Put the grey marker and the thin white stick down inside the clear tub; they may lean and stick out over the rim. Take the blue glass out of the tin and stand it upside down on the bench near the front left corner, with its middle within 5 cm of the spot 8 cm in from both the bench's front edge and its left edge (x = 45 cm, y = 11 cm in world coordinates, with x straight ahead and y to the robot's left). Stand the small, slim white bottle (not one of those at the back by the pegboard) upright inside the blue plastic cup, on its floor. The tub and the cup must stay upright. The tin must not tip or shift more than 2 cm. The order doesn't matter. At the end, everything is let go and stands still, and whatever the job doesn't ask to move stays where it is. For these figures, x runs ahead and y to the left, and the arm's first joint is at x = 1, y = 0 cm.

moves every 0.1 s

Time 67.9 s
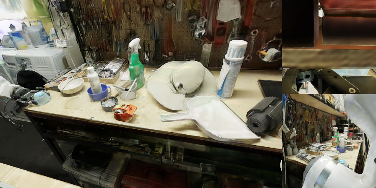C534 R360608410596511474527500596085e327508364

R500496499500500499506
R501497498
R501498498
hold
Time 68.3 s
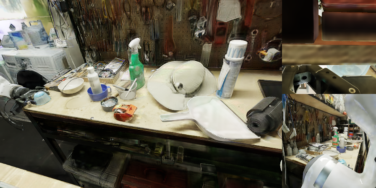C534 R359607410596511473527500596088e327508364

hold
hold
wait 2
R490482502
R480464505
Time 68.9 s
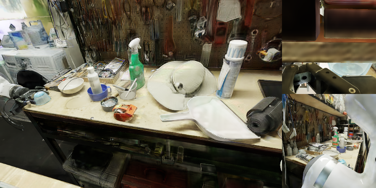C534 R359605410596510473527500596088e327507363

R471447509
R465438512e485476477
R473454510e487482482
R483473508498500502500
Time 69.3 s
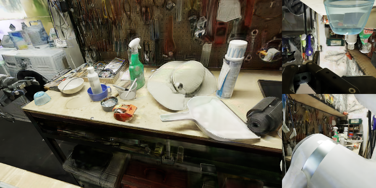C534 R350590411596511474526498596088e325501358

R494490505497500501500
R501500505497500500500
R503502505497501500500
R501503504497500500500
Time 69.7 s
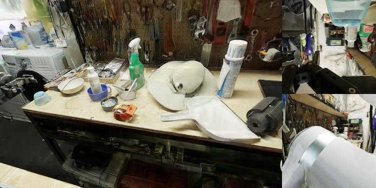C534 R350588412596511474527499596088e324499357

R499503504
R497503504
R496503504
R497503504
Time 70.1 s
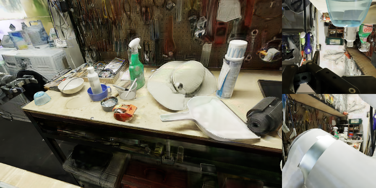C534 R350588412596510474526500597088e324500357

R499502503
R500501502
hold
hold
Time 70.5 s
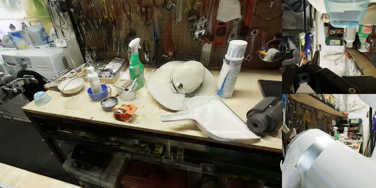C534 R349588413596510474526500596088e323501357

hold
hold
hold
hold
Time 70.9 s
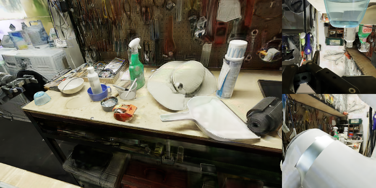C534 R349588413596510474526500596088e323501357

hold
hold
hold
hold
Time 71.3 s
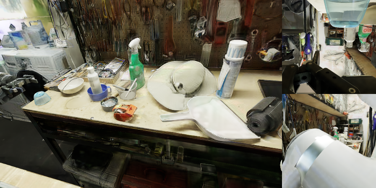C534 R349588413596510474526500596088e323501357

hold
hold
hold
hold
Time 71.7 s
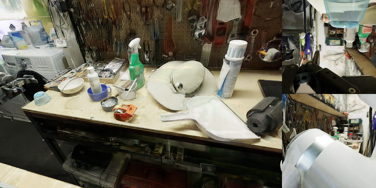C534 R349589413596510474526500596088e323501357

done
